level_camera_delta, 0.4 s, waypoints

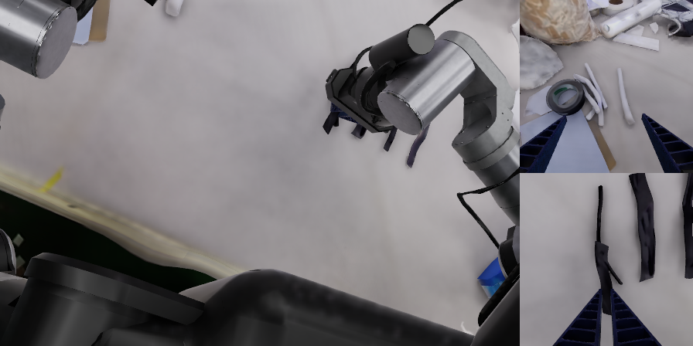R 408 800 208, 9 98 16, 85 1 -53, 13. L 43 633 370, 45 56 70, 84 1 -54, 103. Camera 848, 32 94 11, 95 -32 0

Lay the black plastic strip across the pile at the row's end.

R466521549500491498487
